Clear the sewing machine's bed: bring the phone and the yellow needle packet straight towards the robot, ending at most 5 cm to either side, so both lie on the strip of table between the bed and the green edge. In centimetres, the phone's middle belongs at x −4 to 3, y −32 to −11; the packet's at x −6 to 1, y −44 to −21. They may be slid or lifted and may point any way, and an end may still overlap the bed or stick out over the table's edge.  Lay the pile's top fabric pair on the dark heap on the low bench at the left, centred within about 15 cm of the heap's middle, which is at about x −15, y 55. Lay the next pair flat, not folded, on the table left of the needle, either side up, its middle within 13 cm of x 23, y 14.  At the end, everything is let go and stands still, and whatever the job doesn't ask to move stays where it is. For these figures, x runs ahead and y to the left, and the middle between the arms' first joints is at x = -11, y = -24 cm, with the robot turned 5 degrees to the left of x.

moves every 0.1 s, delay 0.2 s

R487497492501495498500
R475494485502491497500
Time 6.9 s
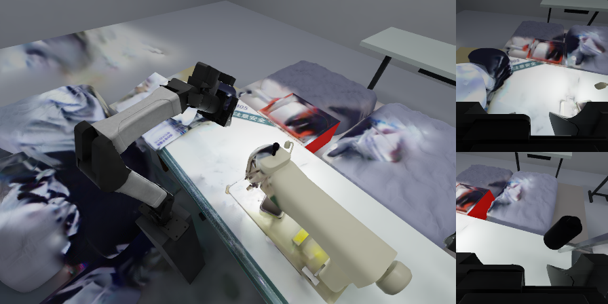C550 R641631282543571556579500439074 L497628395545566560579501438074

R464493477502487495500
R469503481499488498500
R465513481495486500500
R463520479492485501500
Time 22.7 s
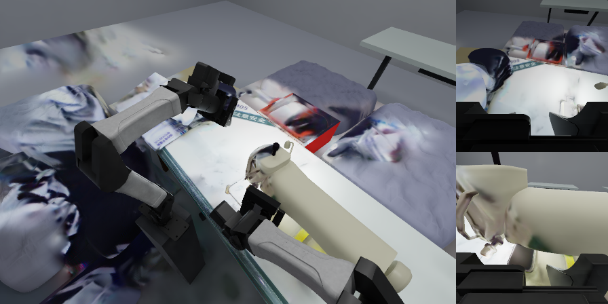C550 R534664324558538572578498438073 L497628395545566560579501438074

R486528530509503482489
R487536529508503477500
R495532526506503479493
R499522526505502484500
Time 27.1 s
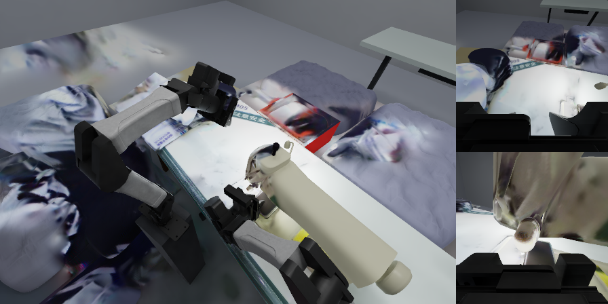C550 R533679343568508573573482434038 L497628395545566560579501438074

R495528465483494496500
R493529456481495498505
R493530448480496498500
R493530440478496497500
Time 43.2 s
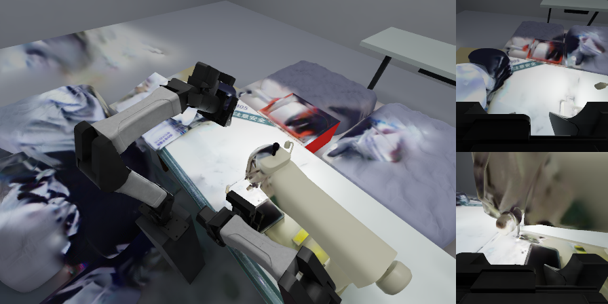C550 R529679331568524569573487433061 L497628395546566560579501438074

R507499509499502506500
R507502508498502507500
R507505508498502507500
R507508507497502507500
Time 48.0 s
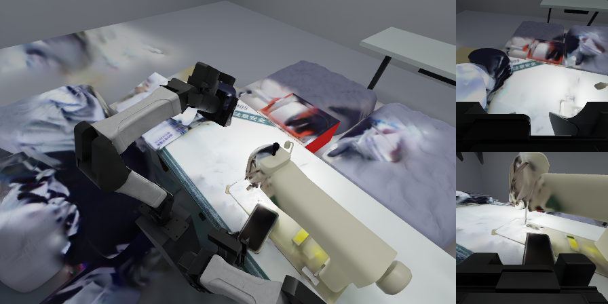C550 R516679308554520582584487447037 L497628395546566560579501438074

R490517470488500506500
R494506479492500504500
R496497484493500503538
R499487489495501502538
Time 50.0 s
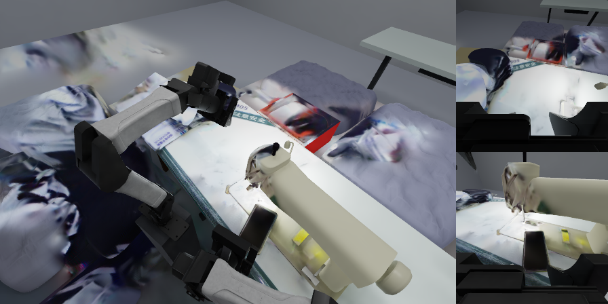C550 R513667301551538577584497446074 L497628395546566560579501438074

hold
R499504499
R499504499
R500504499
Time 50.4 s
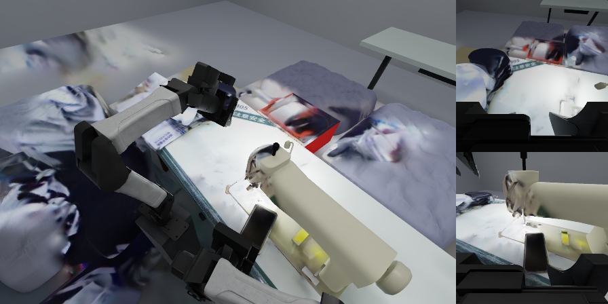C550 R513664301550538578584499446074 L497628395546566560579501438074

R500504500
R500503500
R500503500
R500503500
R500503500
R500503500
R512507507503499499494
R524512515506498499494
R525509517508498499500
R524496529513498504496
R519486537518497507494
R515483533518496507500
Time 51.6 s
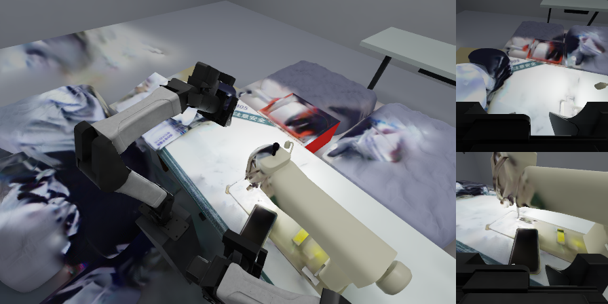C550 R522674300551537577585490448067 L497628395546566560579501438074

R515484535519497506496
R515487537519496506493
R514486533517497505500
R515485536516499505500
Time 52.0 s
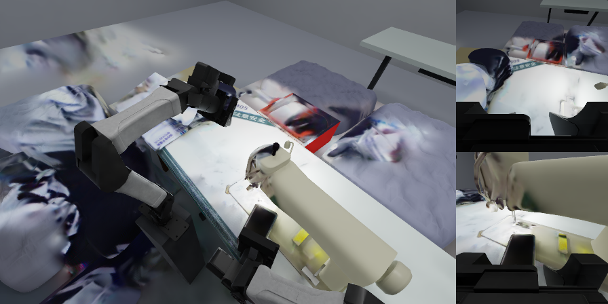C550 R532677306547532582587496452056 L497628395546566560579501438074

R515488538514500504500
R511489530511500504500
R506493527508499503500
R501499524505498503500
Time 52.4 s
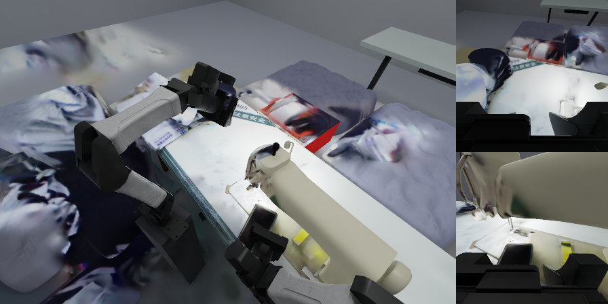C550 R539677314545523586588503453056 L497628395546566560579501438074

R503505522502498501500
R505509516
R503507510
R500504506
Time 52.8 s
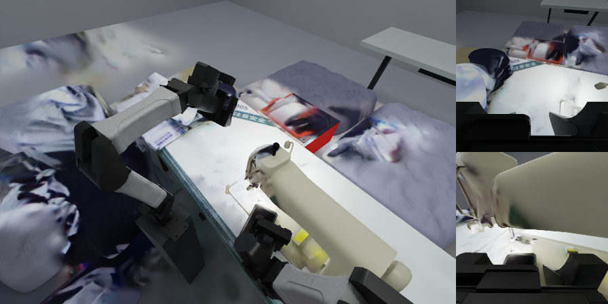C550 R540676320544520588588508454056 L497628395546566560579501438074

R500508504
R502512503498500499500
R503515502497500498500
R503513501497500498500
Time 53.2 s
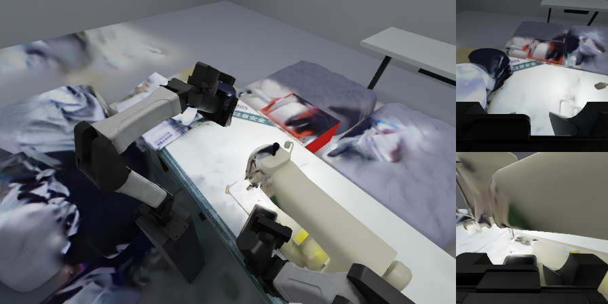C550 R540676321543520588589508455056 L497628395546566560579501438074

R504513501497500498500
R505514501497500497500
R506517501496500497500
R506517501496500497500
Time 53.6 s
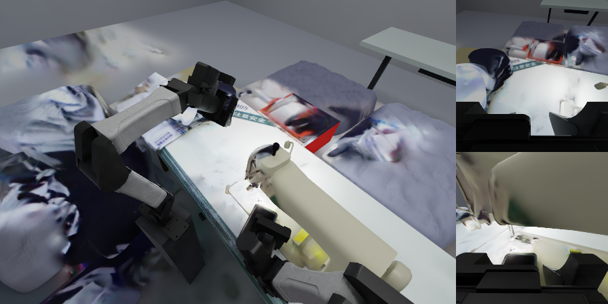C550 R540678321542521588589507455056 L497628395546566560579501438074

R506516501496500497500
R506516501496500497500
R506516501496500497500
R506515501496500497500
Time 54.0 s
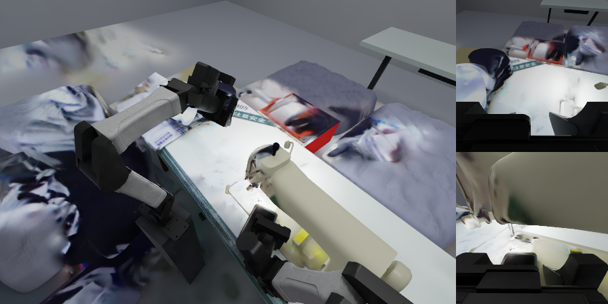C550 R540678321542521588589506456056 L497628395546566560579501438074

R506515500496500497500
R506515500496500497500
R507515499496500496500
R507514499495500496500
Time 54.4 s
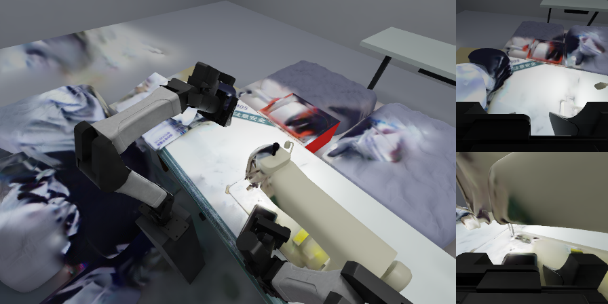C550 R540678322543520588589508455056 L497628395546566560579501438074

R507514498495500496500
R507514498495500496500
R507514498495500496500
R507514498495500496500
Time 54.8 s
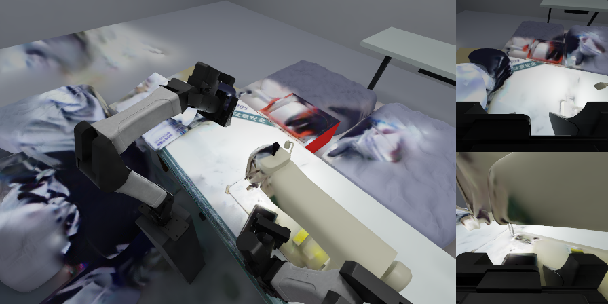C550 R540678322543520588589508455056 L497628395546566560579501438074

R507514498495500496500
R507514498495500496500
R507514498494500496500
R506514498494500496500
R506516497494500497491
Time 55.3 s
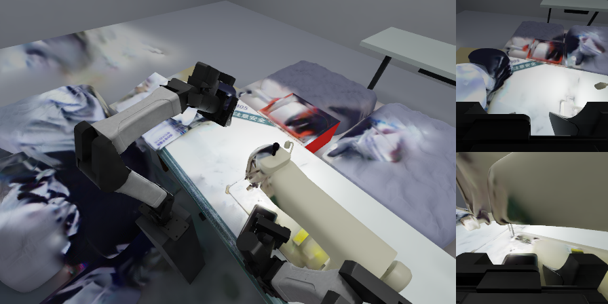C550 R540679322543519588589509455056 L497628395546566560579501438074

R505519497494500498491
R502524495492498496489
R500529491489497494495
R497529491489495494500
R494530490489494495500
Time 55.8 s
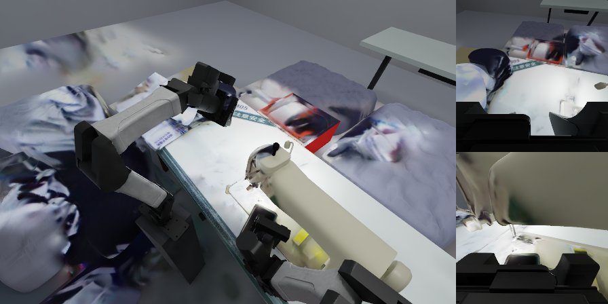C550 R539679323542520589589511456044 L497628395546566560579501438074

R483530483488492496500
R472530476488491497500
R466530470487491497505
R461530465487490498500
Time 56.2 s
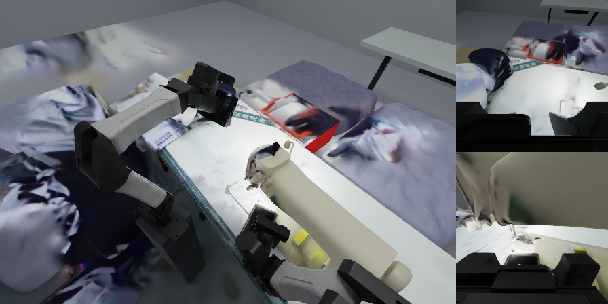C550 R539679323543519588588511455043 L497628395546566560579501438074

R455530459487489499500
R450530456487487499500
R448530454486487500500
R448530454486487501500
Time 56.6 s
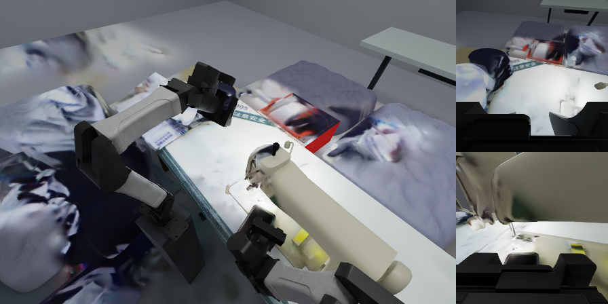C550 R536678320547519586586511451039 L497628395546566560579501438074

R450530454486488502507
R452530453486489504500
R459530459486489504500
R466529465486489504500
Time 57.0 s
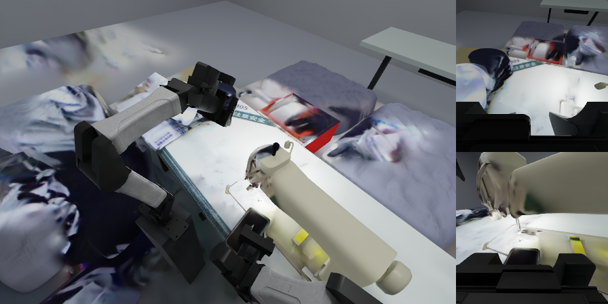C550 R528679314547519586587510451038 L497628395546566560579501438074

R474518476491491505500
R479506485496494505500
R485497489497496503537
R491487491499497500537
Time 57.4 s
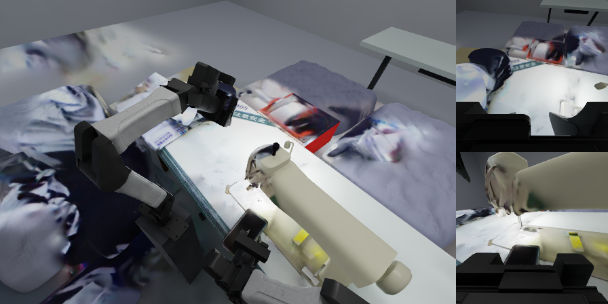C550 R525679311547519586586512451036 L497628395546566560579501438074

R487480493499497503526
R482473496500496507500
R481466497495495507500
R481459497490494506500
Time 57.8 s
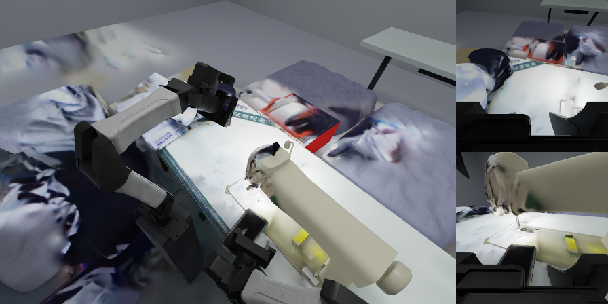C550 R527679309548518586586505450075 L497628395546566560579501438074

R482452497485494506500
R483445498484494505500
R488449499490496505500
R493457499496498505500
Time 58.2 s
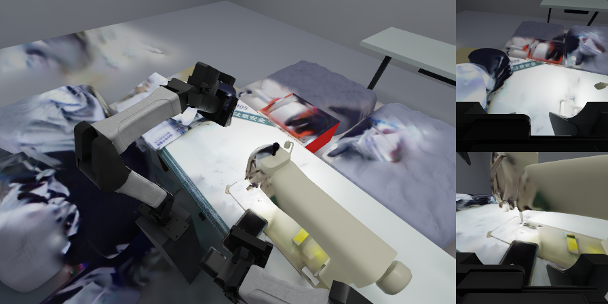C550 R524676308545531584589497454074 L497628395546566560579501438074

R496467497500499504500
R494470498503499504500
R491468501505499506500
R489467503507499507500
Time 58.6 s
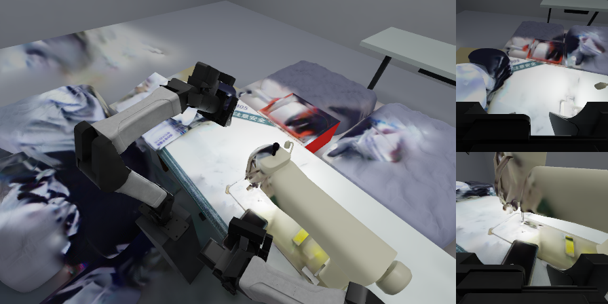C550 R524673307544540580589491456074 L497628395546566560579501438074

R489467504507500507500
R490471504507500507500
R494481503505500504500
R498494500
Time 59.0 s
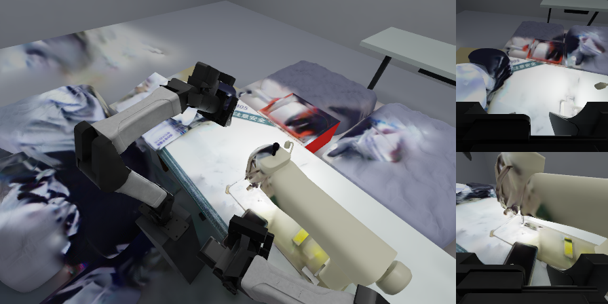C550 R523668308543540581589494456074 L497628395546566560579501438074

R499503499
R499505499
R500505499
R501505500
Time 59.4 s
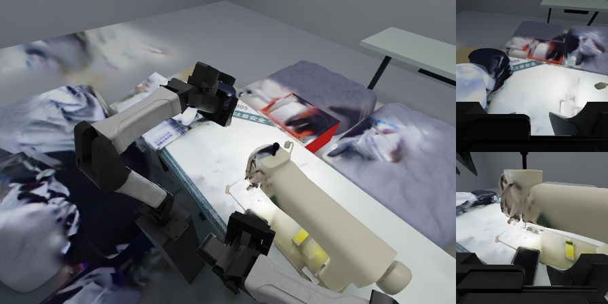C550 R522663309541539582590499456074 L497628395546566560579501438074

R501505500
R501506500
R501506500
R501506500
